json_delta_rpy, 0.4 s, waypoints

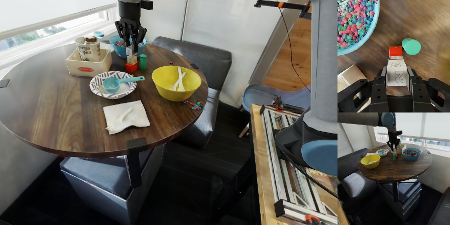R 708 -76 99, 0 0 -100, -98 19 0, 27. Camera 379 510 357, 17 -73 -67, -94 -32 11

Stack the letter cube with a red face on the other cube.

{"arm": {"position": {"x": -0.4, "y": -0.8, "z": -8.3}, "rotation": {"roll": 0.1, "pitch": 0.2, "yaw": -0.1}, "grip": 0.06}}
